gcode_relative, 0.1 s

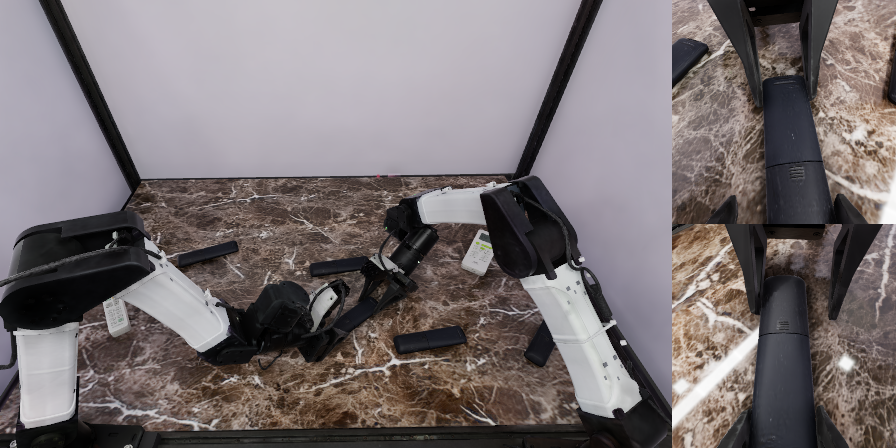R 289 -72 14, -55 60 -58, 74 67 0, 37. L 234 2 14, 50 -65 -58, -80 -60 -2, 58. Camera -174 -20 663, 73 3 -68, 4 -100 -1

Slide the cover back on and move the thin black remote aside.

T1 G91 G1 X0.0 Y-1.4 Z11.0 A-0.5 B0.8 C-0.3 S0.0
T2 G91 G1 X-9.9 Y9.0 Z15.0 A-1.3 B-0.5 C0.8 S58.4
